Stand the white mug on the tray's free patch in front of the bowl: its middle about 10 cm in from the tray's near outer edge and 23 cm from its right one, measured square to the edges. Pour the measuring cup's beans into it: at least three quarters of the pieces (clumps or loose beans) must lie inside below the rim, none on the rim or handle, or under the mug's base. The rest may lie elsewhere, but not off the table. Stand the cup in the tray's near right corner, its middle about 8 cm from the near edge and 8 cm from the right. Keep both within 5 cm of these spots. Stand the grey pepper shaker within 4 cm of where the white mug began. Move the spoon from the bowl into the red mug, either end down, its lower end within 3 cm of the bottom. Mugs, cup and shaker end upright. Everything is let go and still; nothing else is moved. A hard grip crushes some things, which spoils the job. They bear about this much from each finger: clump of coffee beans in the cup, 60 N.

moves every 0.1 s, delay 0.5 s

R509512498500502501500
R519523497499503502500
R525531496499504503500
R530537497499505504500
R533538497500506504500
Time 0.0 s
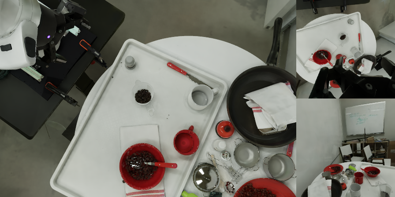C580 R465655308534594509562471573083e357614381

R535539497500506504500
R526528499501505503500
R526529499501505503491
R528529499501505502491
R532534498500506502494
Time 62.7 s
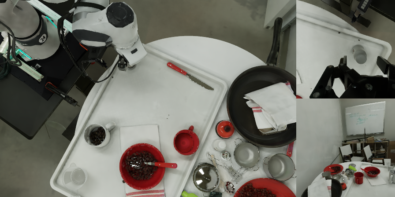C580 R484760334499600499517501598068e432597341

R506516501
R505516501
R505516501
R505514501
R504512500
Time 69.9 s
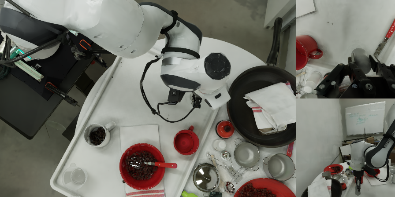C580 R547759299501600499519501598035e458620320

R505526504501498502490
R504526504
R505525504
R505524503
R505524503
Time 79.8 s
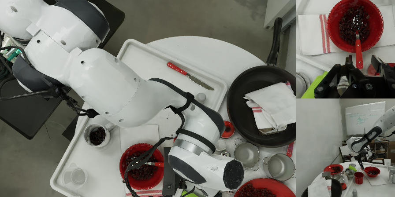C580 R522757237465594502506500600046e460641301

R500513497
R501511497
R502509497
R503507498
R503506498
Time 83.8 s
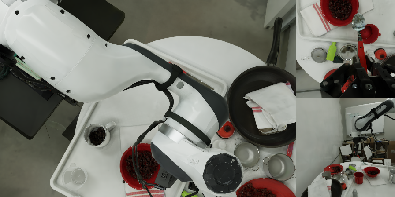C580 R540714239506600498538499593017e445616310

R502510505497507494490
R501508504497507495490
R500506503497506496490
R500506503497506496490
R500506502497506496490
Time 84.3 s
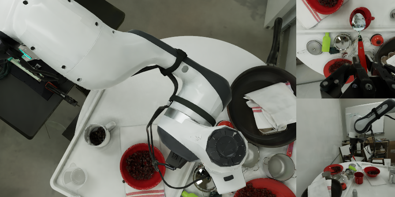C580 R550715244516598492547499588017e446615313

R500507501496505496490
R499505500497505497490
R497503499497504498490
R495500498497503499490
R495499498497503499490
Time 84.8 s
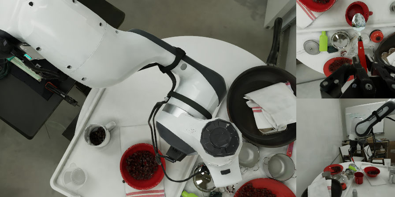C580 R553718246520597490551498586017e446615313

R494499498497503499490
R494499498498502499490
R494499499
R494497500
R495496501
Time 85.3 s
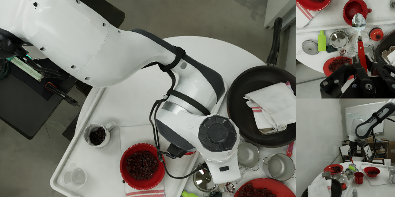C580 R554720247522597488553498585017e447615314

R497496502
R498497502
R500499502
hold
hold
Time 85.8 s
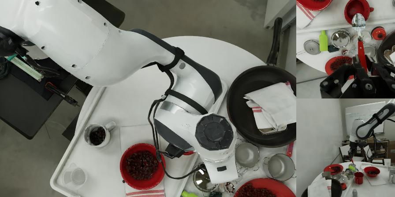C580 R553721245523596486555499584017e447615314

hold
hold
hold
hold
hold
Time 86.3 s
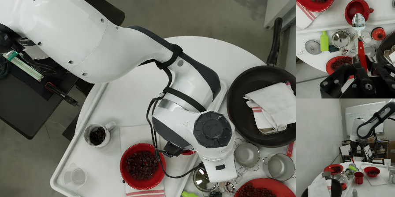C580 R552720246523596486555499584017e446614315

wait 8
R502500499
R502499499
R502499499
hold
hold
hold
hold
hold
hold
R497515501
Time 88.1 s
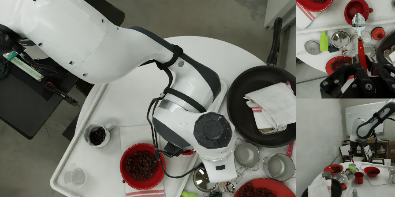C580 R553720246523596486555499584017e447614315

R495529503
R495531503
R493537503
R492537503
R491533502
R491529502
R491524501
R491519500
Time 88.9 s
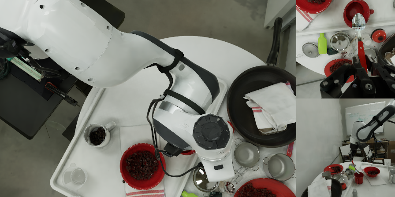C580 R553726247523597487555498584017e448616314

R492515500
R492512500
R493508500497500501490
R493507500497500501490
R493507500497500501490
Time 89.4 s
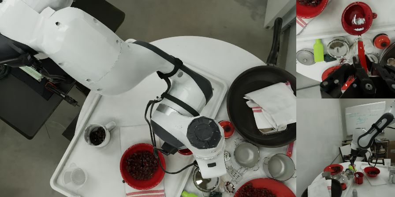C580 R552738248523597488555497583017e451620311

R493508500
R492509499
R492507499
R493504499
R493501499
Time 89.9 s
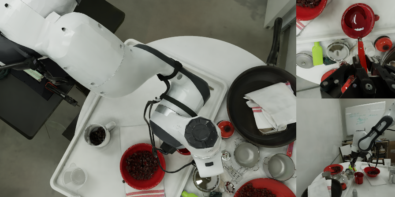C580 R551742248523597488555497583017e452622310

R494500499
R494500499
R494500499
R494500500
R495499501
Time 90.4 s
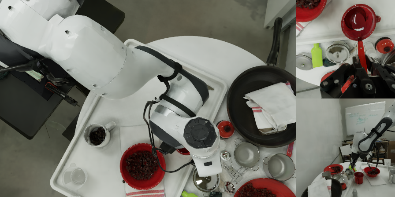C580 R551745248523597488555497583017e453623310

R496497502
R497496502
R498496502
R498496501
R499498501
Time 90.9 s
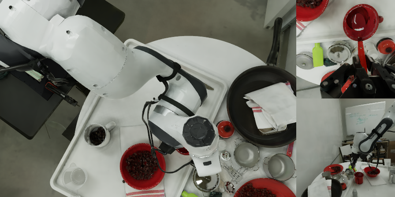C580 R550746248523596486554499584017e453623310

hold
hold
hold
hold
hold
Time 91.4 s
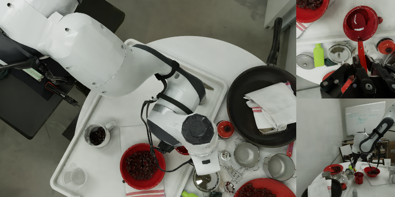C580 R550745248522596485555500583017e453622311

R500501499500500500529
R500501499500500500529
R500501499500500500528
R501501500500500500519
R501501500500500500511
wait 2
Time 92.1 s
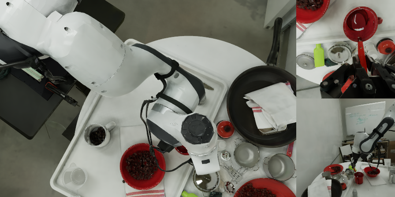C580 R549745248522596485555500583021e452621311

hold
hold
hold
hold
hold
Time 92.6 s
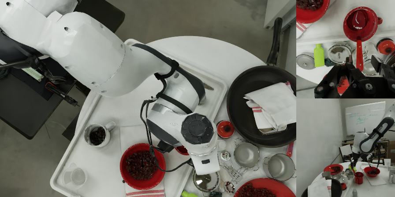C580 R549745248522596485555500583045e452621311

hold
R493481504503500504500
R486461509506500509500
R480441513509500512500
R478426516510499514500
R477421520511499514500
R478423523512499513500
R486448519510499508500
R494471514507499504500
R500491510506499501500
R503501508505498500500
